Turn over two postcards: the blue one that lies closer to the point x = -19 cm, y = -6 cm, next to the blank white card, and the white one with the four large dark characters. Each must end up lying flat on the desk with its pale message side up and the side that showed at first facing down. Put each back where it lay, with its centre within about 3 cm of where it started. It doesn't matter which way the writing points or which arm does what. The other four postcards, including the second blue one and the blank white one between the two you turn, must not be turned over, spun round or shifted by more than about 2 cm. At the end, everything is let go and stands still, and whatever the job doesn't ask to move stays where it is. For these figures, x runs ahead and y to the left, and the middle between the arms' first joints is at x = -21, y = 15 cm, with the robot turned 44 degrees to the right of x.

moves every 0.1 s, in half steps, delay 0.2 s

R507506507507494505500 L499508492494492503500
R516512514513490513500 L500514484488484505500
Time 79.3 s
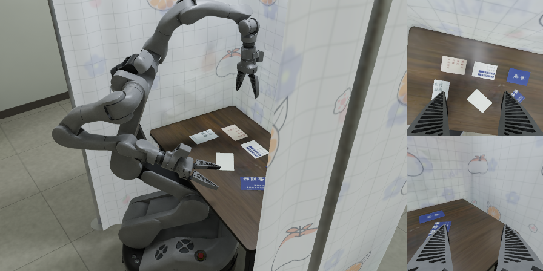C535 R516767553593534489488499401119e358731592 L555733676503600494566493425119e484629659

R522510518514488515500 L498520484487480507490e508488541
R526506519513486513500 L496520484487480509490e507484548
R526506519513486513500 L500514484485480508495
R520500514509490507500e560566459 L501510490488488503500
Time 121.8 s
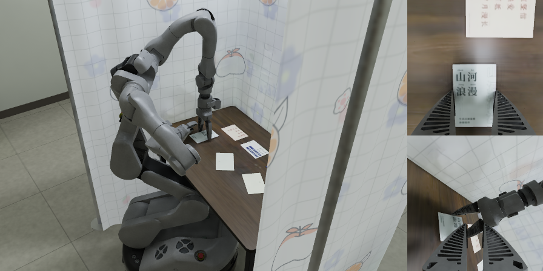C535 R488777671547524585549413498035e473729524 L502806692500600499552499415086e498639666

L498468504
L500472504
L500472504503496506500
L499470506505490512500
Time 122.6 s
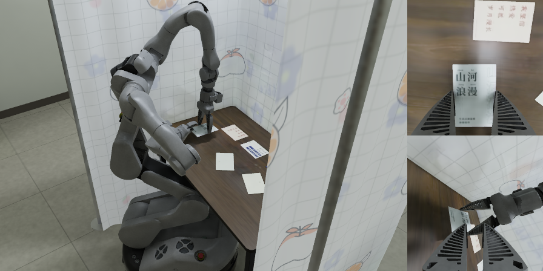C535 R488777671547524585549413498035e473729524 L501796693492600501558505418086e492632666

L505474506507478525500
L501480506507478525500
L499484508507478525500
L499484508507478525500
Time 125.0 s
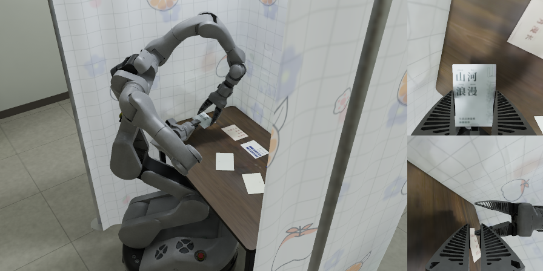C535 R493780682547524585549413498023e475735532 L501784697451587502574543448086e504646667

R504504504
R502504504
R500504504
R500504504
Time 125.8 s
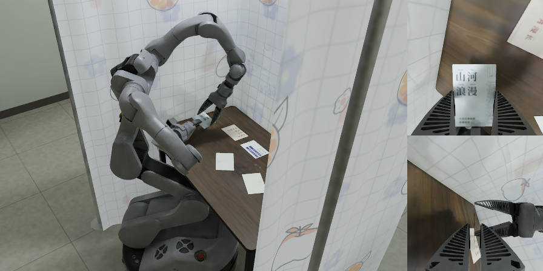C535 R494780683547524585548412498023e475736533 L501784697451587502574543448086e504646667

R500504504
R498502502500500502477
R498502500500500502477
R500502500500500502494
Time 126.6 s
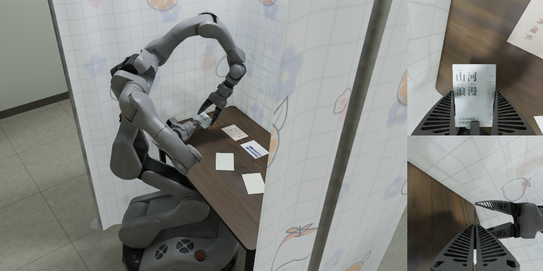C535 R495780684547524585549413498001e475737534 L501784697451587502574543448086e504646667

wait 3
R500500500500500498507 L500500500500500500529
L500500500500500500529
L500500500500500500518
hold
hold
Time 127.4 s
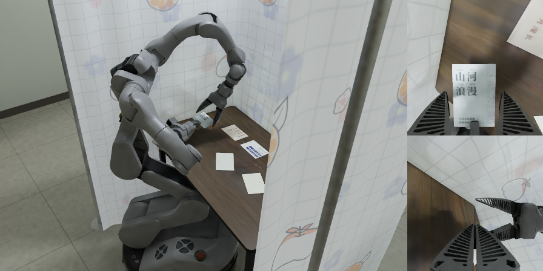C535 R495780684547524585549413498001e475737534 L501784697451587502574543448113e504646667

hold
hold
L504494500
L506488499
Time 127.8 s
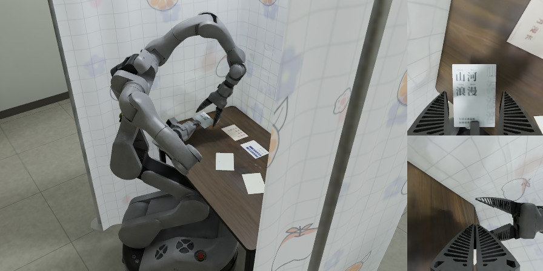C535 R495780684547524585548413498001e475737534 L501784697451587502574543448114e504646667

L508480501
L510474503
R500496500503502512500 L511472505
R500490500506506521500 L511472505
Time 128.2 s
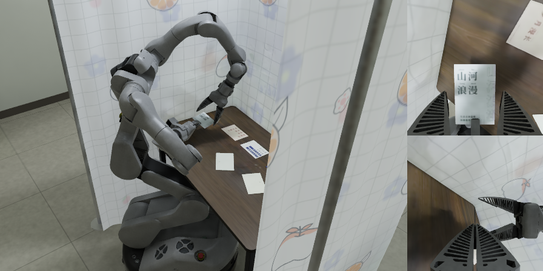C535 R495780684547524585548413498001e474737533 L503781697451587502574543448114e503645668

R498484500511508531500 L507472507
R496486498514510537500 L505474510
R496486498516510537500 L505474512e496494498
R494490499516510538500 L503474512e496494498
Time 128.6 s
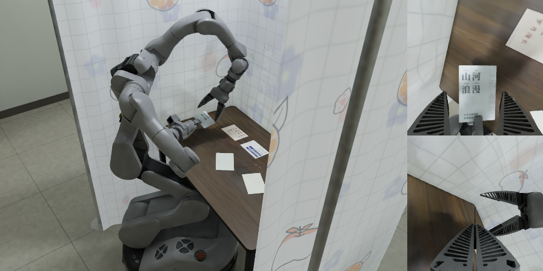C535 R496778684547527584563423489001e471739531 L504776699451587502574543448114e502643669

R496490498516510538500 L501474512
R496490498516510538500 L501474514
R496492500514510539500 L500474514
R496492500514510539500e459520492 L498474516
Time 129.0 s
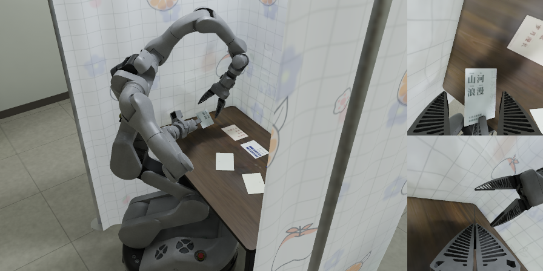C535 R496776683546530583580444476001e464742528 L505771701451587502574543449114e501641669

R496494500516510537500e459520492 L498474516
R492500497516512538500 L500474516
R498498498516512538500 L500474514500500500505e498498498
R500496498516512537500 L500474514500500500505e498500496
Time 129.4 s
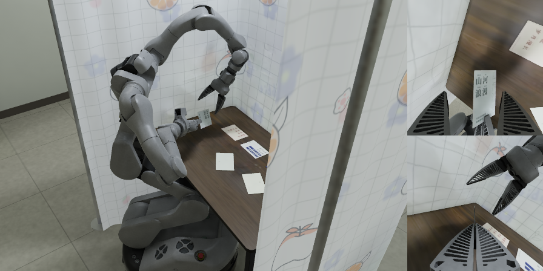C535 R496776683544534583589470465001e458745527 L504767704451587502574543449114e500639671

R502498498516512537500 L501478510
R504500498516512537500 L503480508
R506500495516512537500 L502488504
R506500495516512537500 L502494502
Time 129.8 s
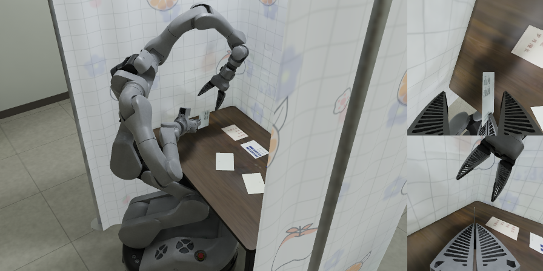C535 R495777683541537583590498456001e453747526 L504763707451587502574543449118e499638671

R506502497516512535500 L500496500
R506504497516512535500e474510499 Le503506492
R504504498516512537500e474510499 Le503508492
R500508498516512538500
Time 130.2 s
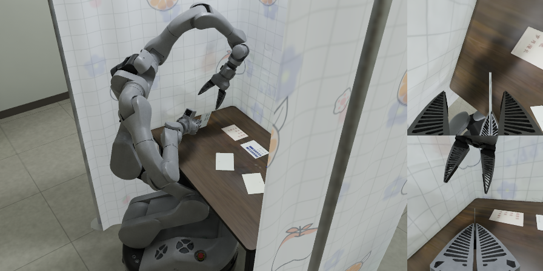C535 R496777682539539584583525450001e450747525 L505762707451587502575543449118e499638671

R504508498516512537500
R508508497516512537500
R508508497516512537500
R508508497516512535500
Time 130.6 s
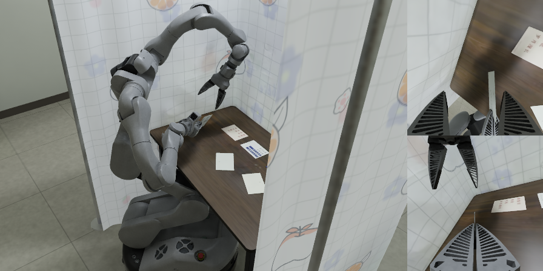C535 R495780681535540585568551448001e446749525 L505762707451587502574543449118e499639670

R508508497516512535500
R510510497516512535500
R510510497516512537500e476510503
R510512495514514537500e476510505
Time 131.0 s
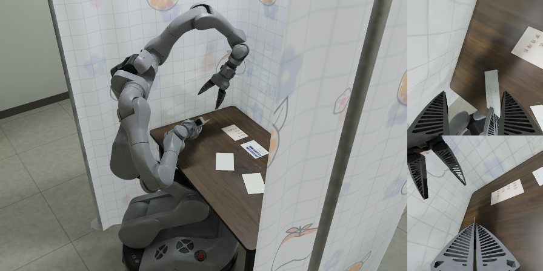C535 R495783681531540587549572450001e443749525 L505762707451587502574543449118e499639670

R500518496514512537500
R508514497516512535500
R512514497516514535500
R512514497514514537500
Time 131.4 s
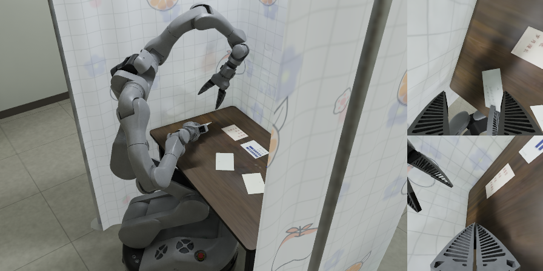C535 R495787681527539588524586455001e440751525 L505762707451587502574543449118e499639670

R510506497508508521500
R512504497508508517500
R510508499513510523500
R512508497510510521500e485508506
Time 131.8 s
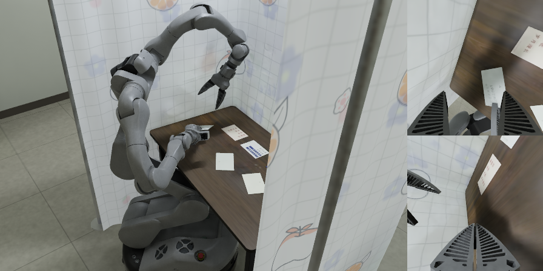C535 R495789681525538589504592460001e438751525 L505762707451587502574543449118e499639670

R510508497505506512500
R500508500
R502508502
R504506502
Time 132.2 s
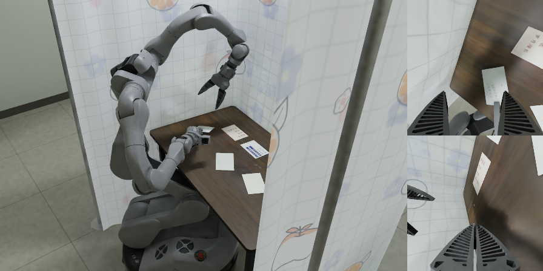C535 R496792680525537590493593464001e436752526 L505762707451587502574543449118e499639670

R502506502502500502500
R500504502
R500504500
R500504500502502502500
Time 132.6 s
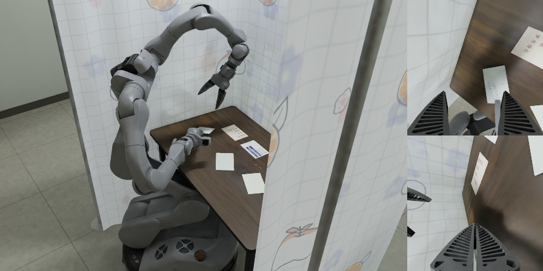C535 R497794680525536590492593464001e436753527 L505762707451587502574543449118e499639670

R498504502
R502502502
R506500499
R506500499
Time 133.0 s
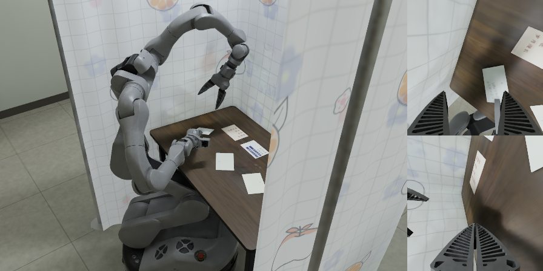C535 R496795680525536590491593465001e436753527 L505762707451587502574543449118e499639670

R504502500
R504502500
R504502500
R502502502
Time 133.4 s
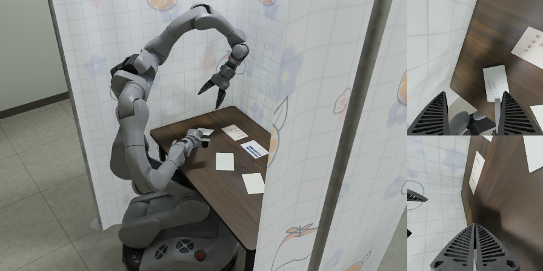C535 R497796680525536590491593465001e436753527 L505762707451587502574543449118e499639670

R502502502
hold
R502500500
R502502500
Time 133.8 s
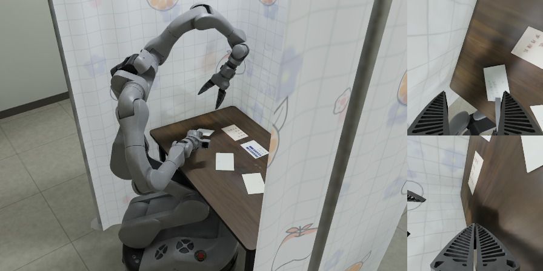C535 R497797680525536590491593465001e435753527 L505762707451587502574543449118e499639670

hold
R500498502502500502514
R500496502502500502513
R500496502502500500509
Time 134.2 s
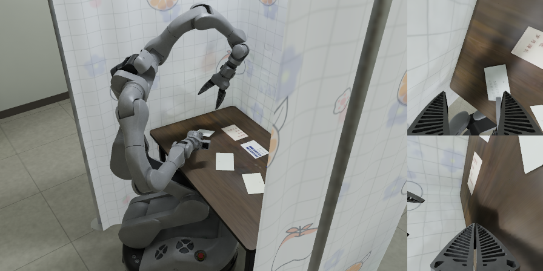C535 R497798680525536590491593465005e435753527 L505762707451587502574543449118e499639670

hold
hold
hold
hold
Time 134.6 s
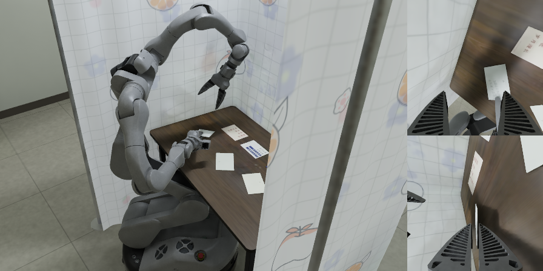C535 R497797680525535590491594466013e435753527 L505762707451587502574543449118e499639670

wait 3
R500500500498500502505
R500500500496500502505
R500506498494500501508
R504512496492500501507
R504518496490500503512
R504516498490500503510
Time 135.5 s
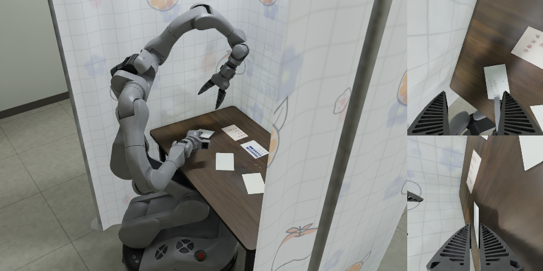C535 R496799680525539589490592463021e436754528 L505762707451587502574543449118e499639670

R504512502490502503525
R505508506490502503521
R500494500496500502531
R499482490498500500522
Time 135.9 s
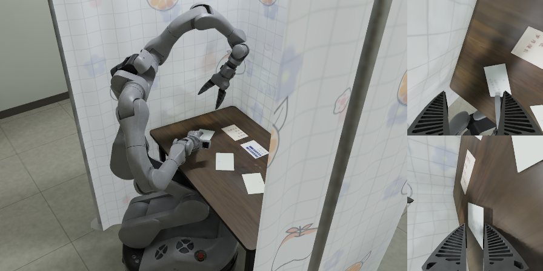C535 R497802680524545586488589457047e437754528 L505762707451587502574543449118e499639670

R498476482498500500532
R502474478498502500523
R503468474498502500523
R501462470498502500513
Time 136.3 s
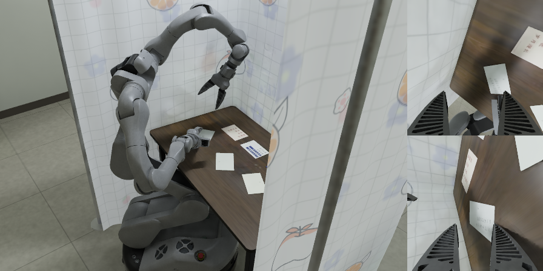C535 R495797678523545586488589457087e437752526 L505762707451587502574543449118e499639670

R501434472500502500527
R499414474498502500522
R502444484498500498512e497490488
R505482491e494500499
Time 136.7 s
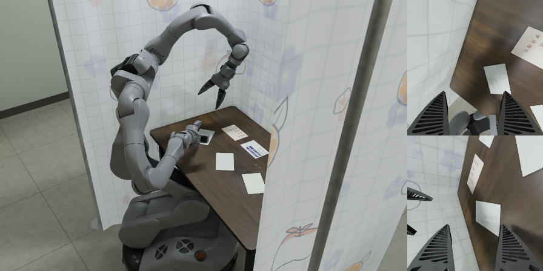C535 R494785674523545586487589457117e437749522 L505762707451587502574543449118e499639670

R492506497
R498504498
R500504498
R500504498
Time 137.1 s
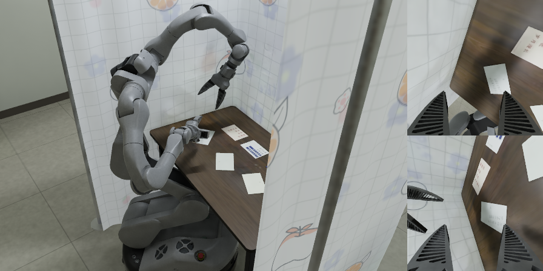C535 R495782673524545586489589457118e437748521 L505762707451587502574543449118e499639670

hold
hold
hold
hold
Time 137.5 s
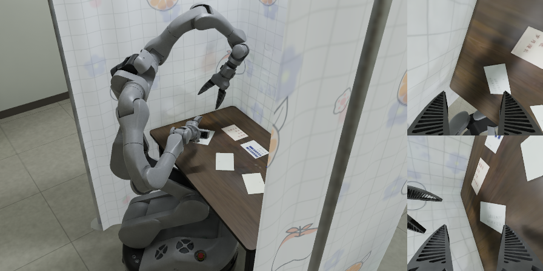C535 R495783673524545586488589456118e437748521 L505762707451587502574543449118e499639670

hold
hold
hold
hold
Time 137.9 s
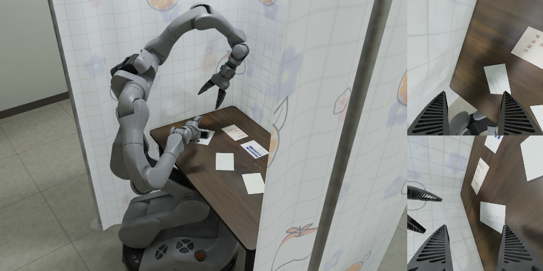C535 R495783673524545586488589456118e437748521 L505762707451587502574543449118e499639670

hold
hold
hold
hold
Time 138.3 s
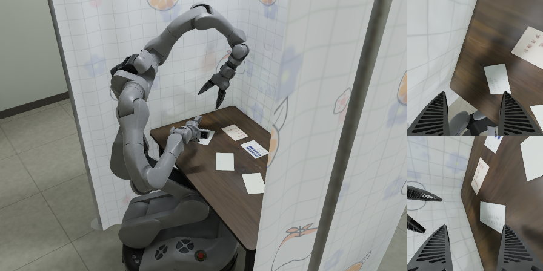C535 R495783673524546586488589456118e437748521 L505762707451587502574543449118e499639670

hold
hold
hold
hold
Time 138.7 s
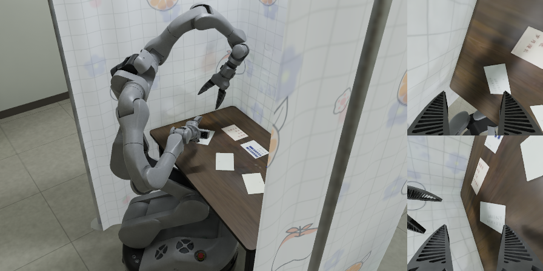C535 R495783673524546586488589456118e437748521 L505762707451587502574543449118e499639670

done
